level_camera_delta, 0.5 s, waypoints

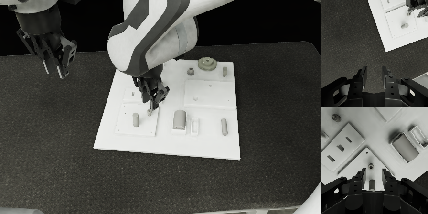R -36 624 595, 1 100 -3, 65 -3 -76, 30. L -229 449 528, 0 100 0, 90 0 -44, 27. Camera 706, -1 74 67, 100 1 0

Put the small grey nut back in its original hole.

R497517504503501500501 L500500500500500500500
